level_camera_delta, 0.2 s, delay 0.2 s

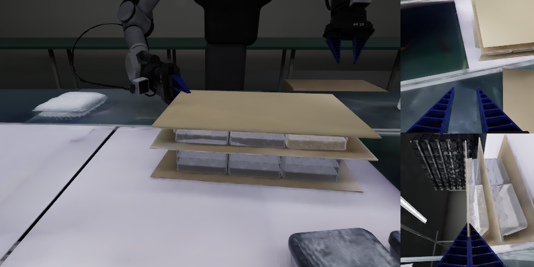R -36 185 650, 48 0 -88, 0 100 0, 3. L 408 114 727, -16 73 -66, -97 0 24, 39. Camera 298, 0 42 91, 100 1 0

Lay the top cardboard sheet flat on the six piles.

R500501501500499500512 L500500500500500500501
